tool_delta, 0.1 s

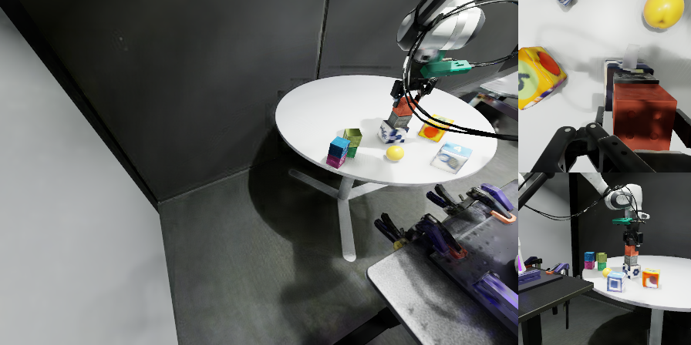R 543 436 762, 0 100 0, -100 0 -8, 75. Camera 598, -5 71 70, 100 7 0

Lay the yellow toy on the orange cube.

R499500473500500500513
